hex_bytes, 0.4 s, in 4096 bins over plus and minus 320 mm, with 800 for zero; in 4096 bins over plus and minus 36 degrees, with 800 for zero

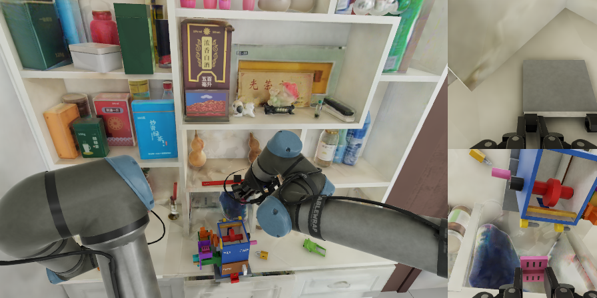R 82 546 628, -26 90 35, -91 -10 -41, 25. L -454 800 670, -42 81 40, 68 0 73, 14. Camera 817, 2 50 87, 100 -3 0

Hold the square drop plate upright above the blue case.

85CA8A8AC8318467BCFFF800800800800800800FFE
